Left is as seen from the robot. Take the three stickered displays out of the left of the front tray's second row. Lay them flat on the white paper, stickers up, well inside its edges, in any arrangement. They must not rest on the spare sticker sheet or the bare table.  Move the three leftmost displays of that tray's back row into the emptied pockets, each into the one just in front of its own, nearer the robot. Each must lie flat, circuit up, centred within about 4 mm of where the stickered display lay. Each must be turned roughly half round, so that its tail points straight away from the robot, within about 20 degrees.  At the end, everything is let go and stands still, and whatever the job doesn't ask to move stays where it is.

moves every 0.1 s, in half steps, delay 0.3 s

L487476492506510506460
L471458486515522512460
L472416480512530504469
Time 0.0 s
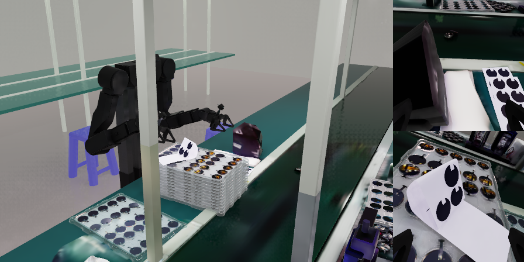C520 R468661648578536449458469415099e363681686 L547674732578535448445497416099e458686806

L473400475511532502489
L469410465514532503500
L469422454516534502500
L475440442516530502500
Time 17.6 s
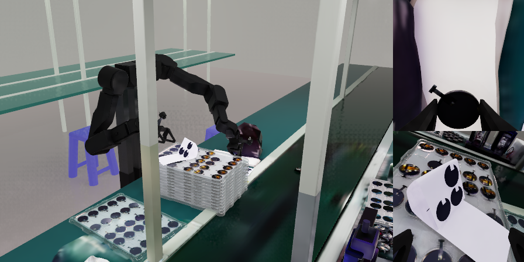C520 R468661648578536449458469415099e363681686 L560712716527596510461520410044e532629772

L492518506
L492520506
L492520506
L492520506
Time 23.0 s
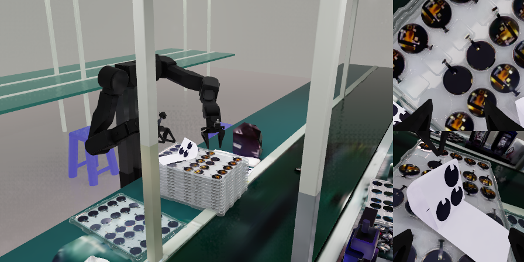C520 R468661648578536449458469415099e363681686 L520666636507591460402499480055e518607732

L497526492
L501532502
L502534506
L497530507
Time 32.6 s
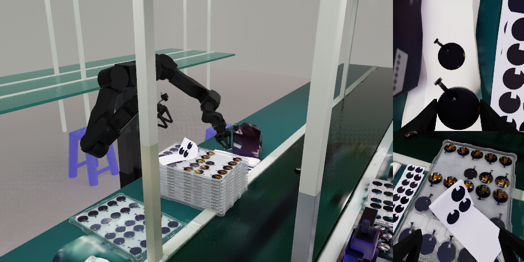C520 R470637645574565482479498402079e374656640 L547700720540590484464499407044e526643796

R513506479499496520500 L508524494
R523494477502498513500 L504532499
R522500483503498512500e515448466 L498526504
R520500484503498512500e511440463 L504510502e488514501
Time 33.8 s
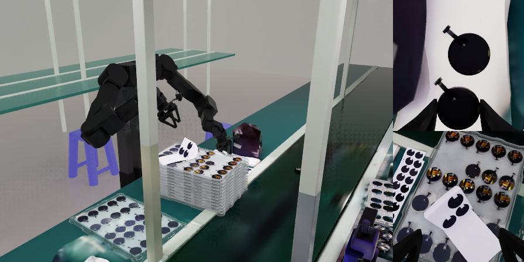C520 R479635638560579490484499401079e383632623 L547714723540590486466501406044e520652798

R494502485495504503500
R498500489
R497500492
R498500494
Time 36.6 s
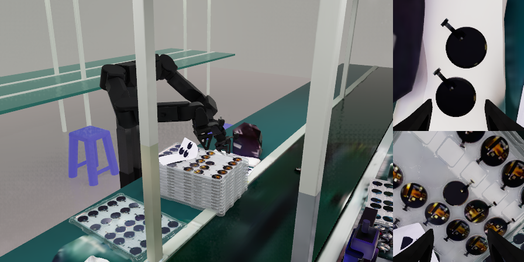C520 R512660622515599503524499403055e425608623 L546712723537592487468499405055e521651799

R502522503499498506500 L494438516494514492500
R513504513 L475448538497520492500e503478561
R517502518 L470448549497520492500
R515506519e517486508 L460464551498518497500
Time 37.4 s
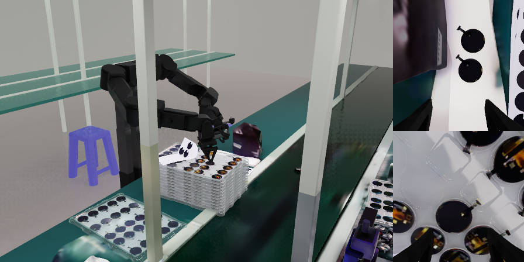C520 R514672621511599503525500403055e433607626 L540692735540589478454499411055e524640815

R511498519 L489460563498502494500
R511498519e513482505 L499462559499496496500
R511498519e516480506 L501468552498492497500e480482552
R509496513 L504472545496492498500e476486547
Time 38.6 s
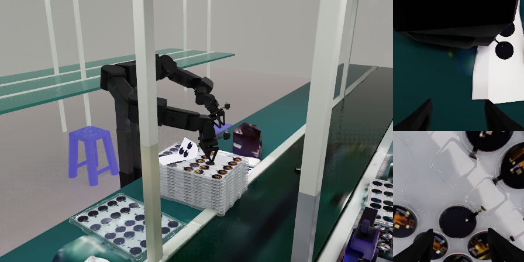C520 R516672624512599505526502403055e435603627 L539680759545587478457499410056e517630839

L498488516499498498500
L498490516e490498514
L496492508
L497494502
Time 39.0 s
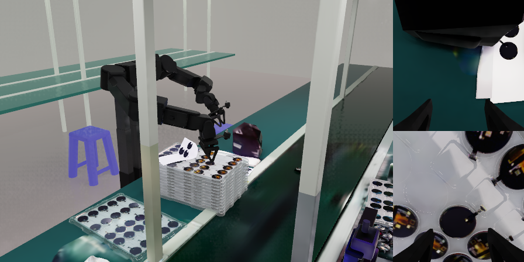C520 R515672623512599503526500404055e436602627 L540679762546586479459500409056e516629842

L497494499
L497494499
L498494501
L498494501
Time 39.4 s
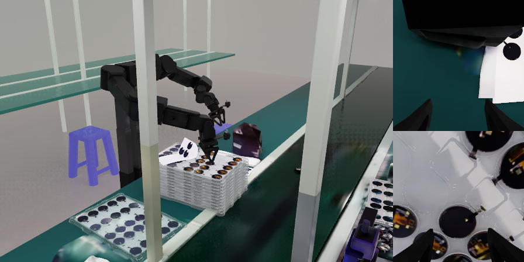C520 R515672623511599503526500404055e436602627 L540679763546586479460499408056e515629843

L499496503
hold
hold
hold
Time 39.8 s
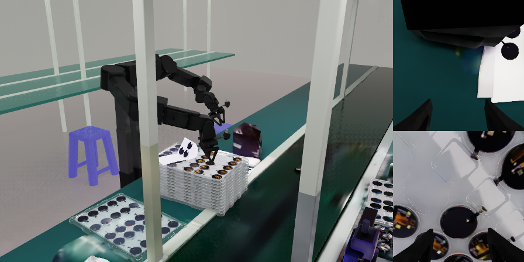C520 R515672623511599503526500404055e436601627 L539678763546586479460499409056e515628843

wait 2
R500508500
R501516502
R497520499
R497520499
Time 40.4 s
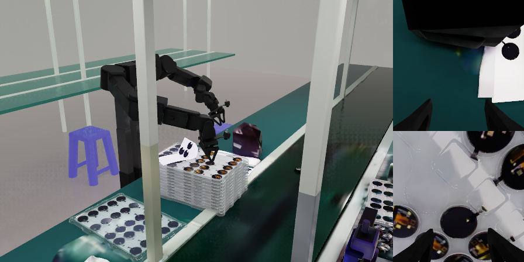C520 R516672624512599504526500404055e436601627 L539678763547586479460499409056e515628843

R496520501
R494524502
R496522501
R496520501
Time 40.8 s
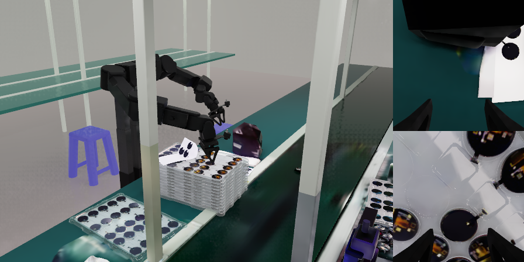C520 R516673624513599504527501404055e436602627 L539678763547586479460499409056e515628843

R496518501
R496520501
R497520499
R497522499e508500504
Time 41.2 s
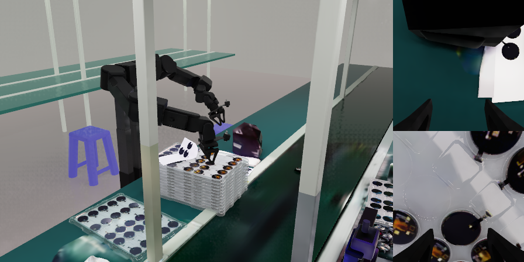C520 R516675624513599504526501403055e436603627 L539678763547586479460499409056e515628843

R497520499
R499514498
R501510497
R501508497
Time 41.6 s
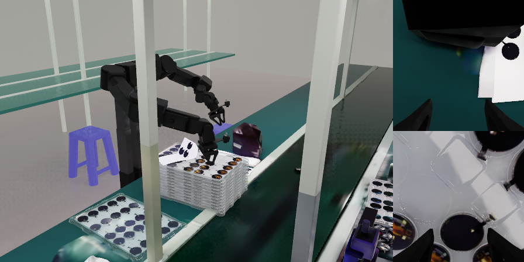C520 R515678624512599504527500404055e436603627 L539678763547586479460499409056e515628843

R501508497
R501508497
R501508497
R501506497
R500504500
R500504500
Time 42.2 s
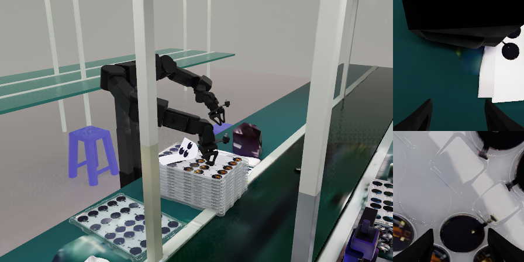C520 R515678624512599504527500404055e437603628 L539678763547586479460499409056e515628843

R499506498
R499506498
R498506501498502501482
R498506501498502501482
R496506505501498502490
R496506505501498502494
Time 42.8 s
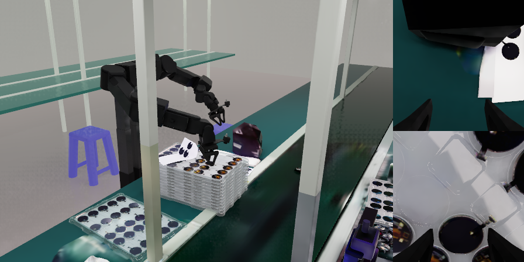C520 R516678624512599503525500403047e437603628 L539678763547586479460499409056e515628843

R497506502500500500494
R497506502500500500494
R496506505501498502504
R497506502
R497506502
R497506502
R497506502
R497506502
R497506502
R497506502
R498500501
R500492500
R502484499
R505476497
R511462495
R516448492
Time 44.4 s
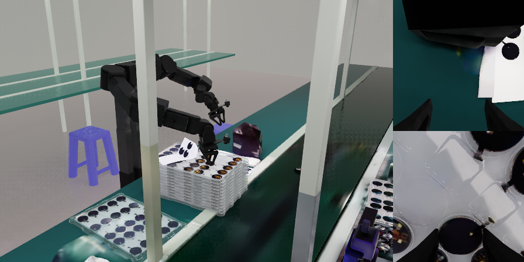C520 R515678624511599503526500403044e437603628 L539678763547586479460499409056e515628843

R532434519498502494500
R548424550500504493500
R550442585504496492500
R550460592503494491500
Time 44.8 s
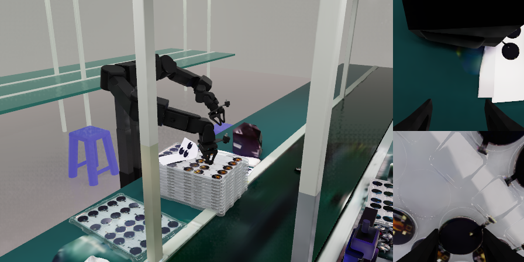C520 R516673624509600502522500403044e439601629 L539678763547586479460499409056e515628843

R539472582503498493500
R527474554504498495500
R528476559504496495500
R533478562503502493500e524484518
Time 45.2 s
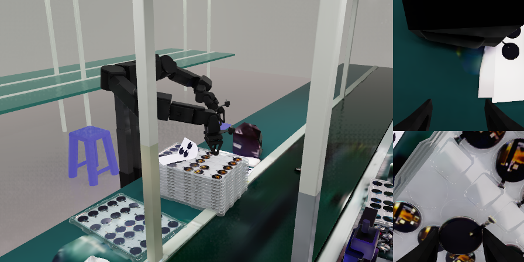C520 R523669639511599503522500402044e442599631 L539678763547586479460499409056e515628843

R538478581504498492500e532484522
R525480558501494497500
R525478555502498496500
R528480556501504494500
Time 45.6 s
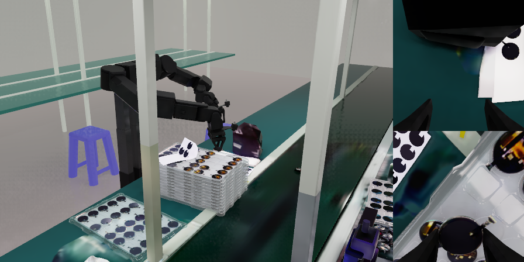C520 R528669650513599505521502402044e446600634 L539678763547586479460499409056e515628843

R533482577503498493500
R526482567504494495500
R521484560504498495500
R521492560504504495500
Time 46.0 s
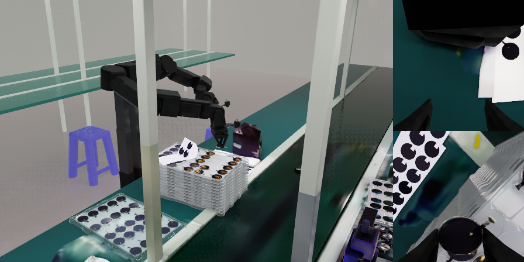C520 R532669659515599504518502402044e451600637 L539678763547586479460499409056e515628843

R523496581505500497500
R520490569505496497500
R516490564507498496500
R517494561506504494500
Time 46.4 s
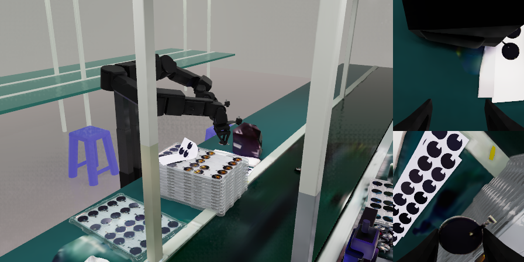C520 R535670672516599505517503401044e456601642 L539678763547586479460499409056e515628843

R517502578505500497500
R511496570505496497500
R510498561504498495500
R506504559504502495500
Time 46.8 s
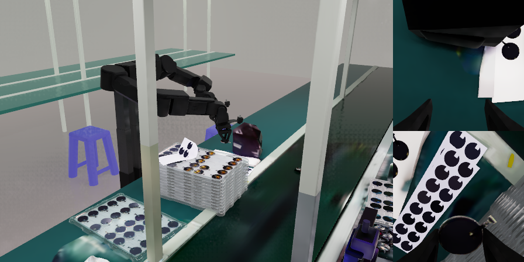C520 R537673681517598506513504401044e460604647 L539678763547586479460499409056e515628843

R506512573505502497500
R504502567505496497500
R501504559504498495500
R500510553503504493500
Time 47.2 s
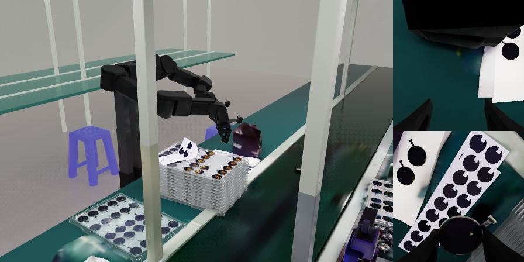C520 R538676693518598508511506401044e464607651 L539678763547586479460499409056e515628843

R495522571505500497500
R495510564505496497500
R496508551504498495500
R495516547503502493500
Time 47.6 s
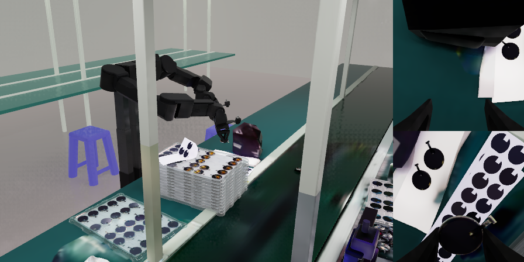C520 R537682704520597510509509401044e466612656 L539678763547586479460499409056e515628843

R489528563504502495500
R489516558
R490516550503498498500
R496524541e501540526
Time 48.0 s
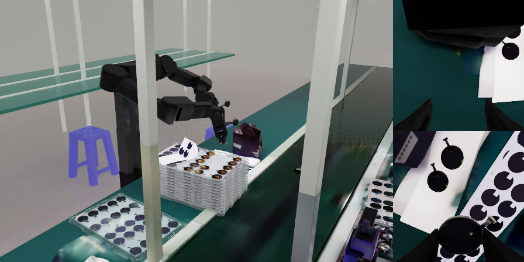C520 R535688713523597512506511401044e468619661 L539678763547586479460499409056e515628843

R493534553502502496500e499550534
R490526550507502500500
R503526527
R514534507498504494500
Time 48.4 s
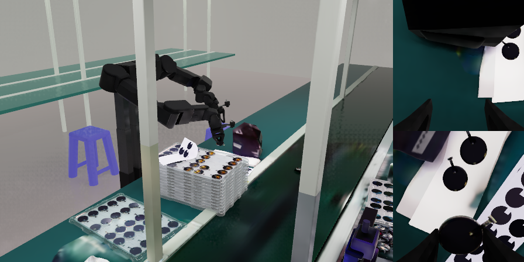C520 R531695724523596513507512401044e469626666 L539678763547586479460499409056e515628843

R506544508501506497500
R498540511
R507526500
R514518493
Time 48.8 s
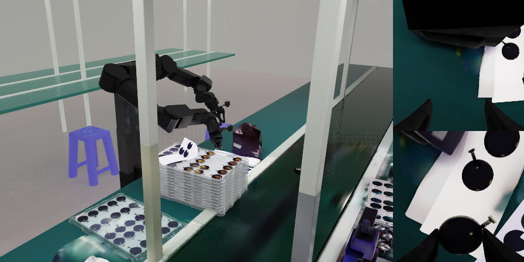C520 R530705730524596515505514401044e468634672 L539678763547586479460499409056e515628843

R514514488
R509516492
R510510493e494514506
R512502492e496510505
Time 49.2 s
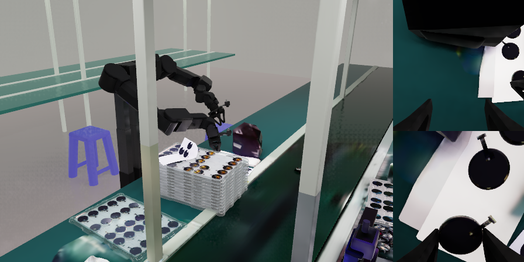C520 R530709731524596515505514401044e467638674 L539678763547586479460499409056e515628843

R509504496
R514500493
R514498493
R513498494
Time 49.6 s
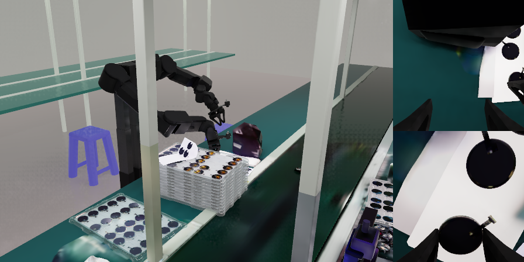C520 R530713730524596514506513401044e466640675 L539678763547586479460499409056e515628843

R514498495
R514494495
R513494494
R511494495
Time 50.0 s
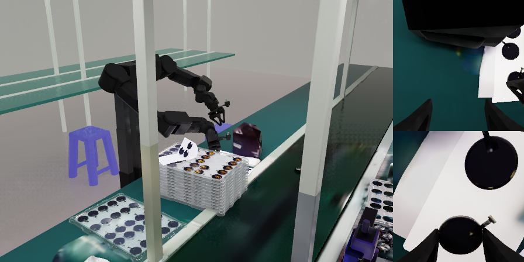C520 R530714730524596514506513401044e466641676 L539678763547586479460499409056e515628843

R511494495
R511494495
R510494493
R506496494
R504496495
R505496497
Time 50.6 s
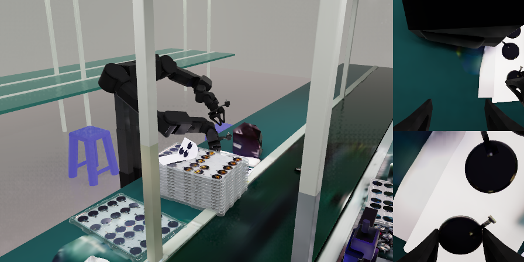C520 R531714730525596514505513401044e466641676 L539678763547586479460499409056e515628843

R503496498
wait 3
R500498500500500500514
R500498500500500500513
R498500501500500500508
hold
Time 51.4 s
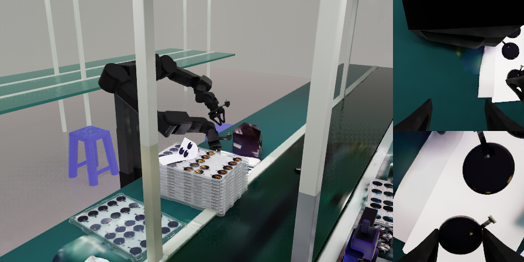C520 R531714730525596514505513401047e466641676 L539678763547586479460499409056e515628843

hold
hold
R500500500
R500498500
